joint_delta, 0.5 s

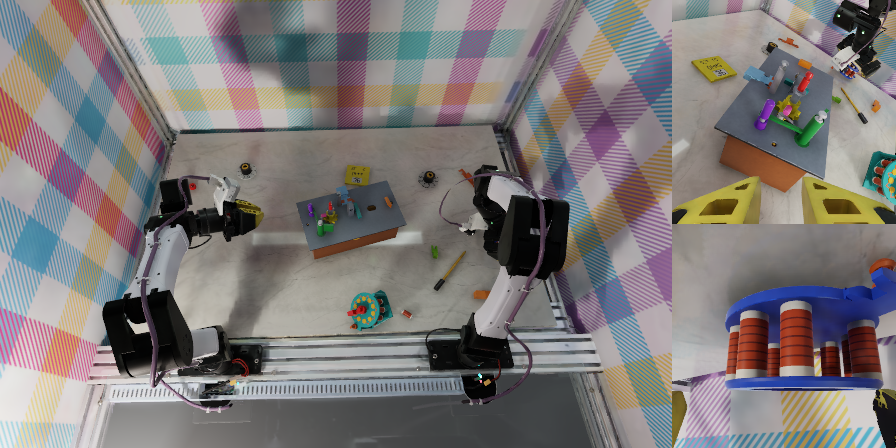R joints -10 109 71 -58 38 -74, 291 -461 58, -20 -60 -78, 92 -38 6, 99. L joints 10 75 51 -33 68 32, 299 202 210, 36 -87 -33, -79 -47 38, 20. Camera -162 21 959, 49 -1 -87, -2 -100 -1

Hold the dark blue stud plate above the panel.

R484510477572503472493 L500501503500500500499
